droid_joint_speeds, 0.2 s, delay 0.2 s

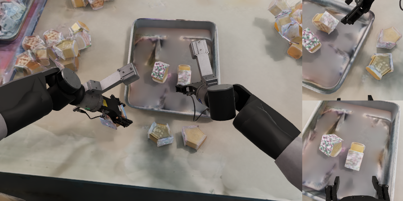R joints 57 23 -73 -71 86 35 -36, 616 -39 107, 62 20 -75, 30 -96 -1, 69. L joints -80 47 111 -78 -61 22 -30, 506 163 77, 22 -47 -85, -89 -45 1, 58. Camera 114 38 874, 49 5 -87, 11 -99 0

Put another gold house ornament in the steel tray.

[0.19, 0.56, -0.25, -0.56, -0.56, 0.53, 1.14, 0.00, 0.22, -0.94, -0.32, 1.17, -0.52, 0.37, 0.45, 0.76]
